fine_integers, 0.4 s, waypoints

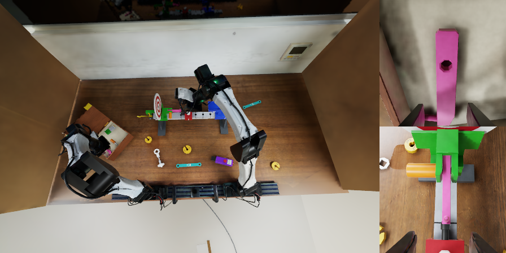R 388 42 248, 0 65 -76, 100 0 0, 38. L 227 482 82, 0 1 -100, 71 -71 0, 31. Camera 40 22 909, 35 0 -94, -3 -100 -1
38842,4207,24810,-18115,-18062,-6706,3800,22684,48188,8181,-28946,-12010,-110,3076

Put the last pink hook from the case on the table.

38842,4207,24810,-18115,-18062,-6705,3888,22660,48238,6331,-29065,-11851,-115,3012
